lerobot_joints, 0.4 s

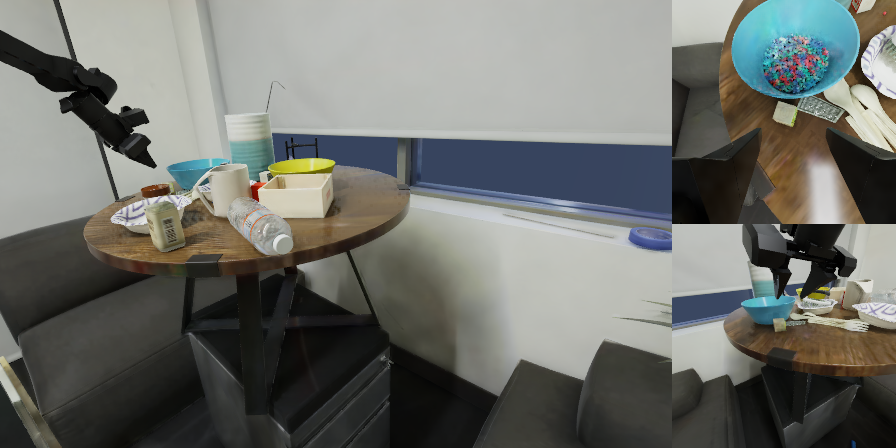R joints 37 129 111 -42 18 40, 475 292 96, 58 4 -82, -10 -99 -12, 59. Camera 76 -619 230, 74 56 -36, 59 -81 -5
{"j1.pos": 37.2, "j2.pos": 129.1, "j3.pos": 111.1, "j4.pos": -41.6, "j5.pos": 18.4, "j6.pos": 40.2, "grip.pos": 69}

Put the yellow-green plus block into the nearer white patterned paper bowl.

{"j1.pos": 39.0, "j2.pos": 131.8, "j3.pos": 114.9, "j4.pos": -44.6, "j5.pos": 20.6, "j6.pos": 45.4, "grip.pos": 69}
